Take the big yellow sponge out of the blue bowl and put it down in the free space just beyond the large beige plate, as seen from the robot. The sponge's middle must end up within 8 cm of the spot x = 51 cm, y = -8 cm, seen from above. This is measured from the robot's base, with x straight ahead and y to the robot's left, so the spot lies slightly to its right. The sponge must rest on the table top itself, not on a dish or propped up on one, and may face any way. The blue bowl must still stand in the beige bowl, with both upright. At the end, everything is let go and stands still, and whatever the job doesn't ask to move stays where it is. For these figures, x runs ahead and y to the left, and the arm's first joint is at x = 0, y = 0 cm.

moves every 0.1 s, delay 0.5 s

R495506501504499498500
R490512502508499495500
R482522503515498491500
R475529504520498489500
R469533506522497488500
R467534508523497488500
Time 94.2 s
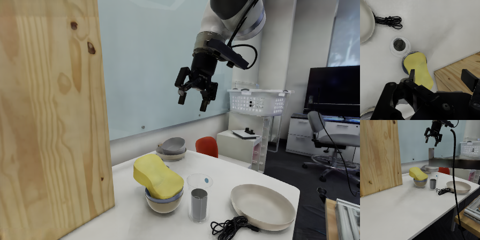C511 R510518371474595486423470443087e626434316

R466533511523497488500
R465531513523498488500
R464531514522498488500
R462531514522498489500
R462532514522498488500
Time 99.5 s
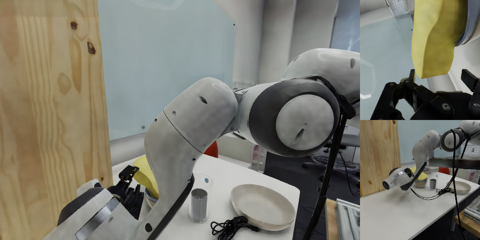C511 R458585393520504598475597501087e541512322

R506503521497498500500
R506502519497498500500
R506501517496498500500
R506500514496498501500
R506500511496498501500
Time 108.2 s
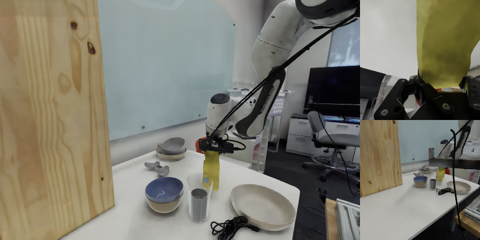C511 R542586442503586550402494517062e593448355

R500511502
R500511501
R500511501
R500509501
R500507501
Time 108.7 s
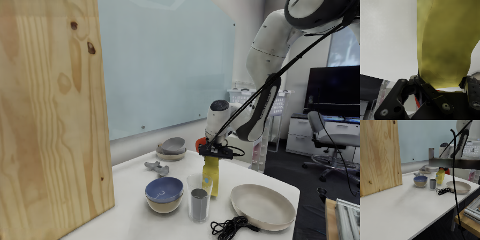C511 R542592443503587550402493517062e589451358

R500505501
R500504501
R500503501
R500502501
R501502500
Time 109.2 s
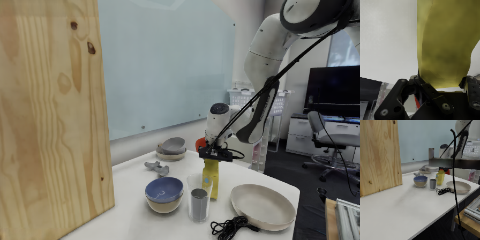C511 R542595443503587550402493517061e588453359

hold
hold
hold
R501501500500500500526
R501501500500500500526
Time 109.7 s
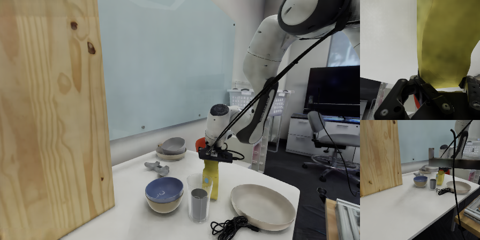C511 R541595443503586551402493517061e587453359

R501501500500500500526
R500500500500500500518
R499498500500500500509
R498497500
R498497500
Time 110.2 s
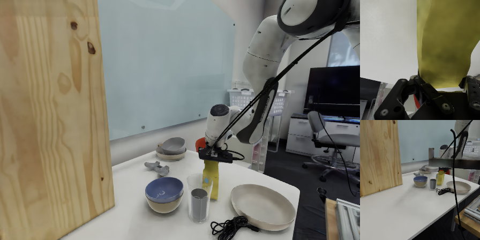C511 R542596444503586551402493516069e586454360

R499498499
R499498499
hold
hold
hold
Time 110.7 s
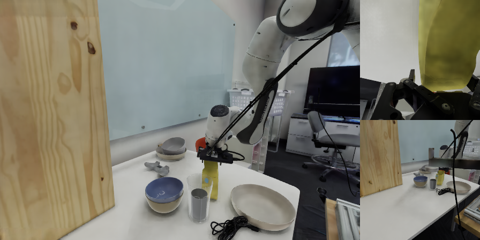C511 R542596444503586551402494516087e586454360

R500493497
R500487496
R501474492
R503462488
R506451483
R509443479
R511444477
R513448477
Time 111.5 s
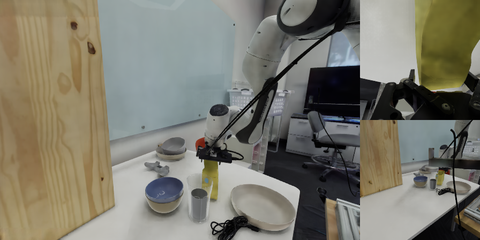C511 R540594444502586551402492517087e588452358

R515465481
R515481485
R514493489
R513499492
R511501494
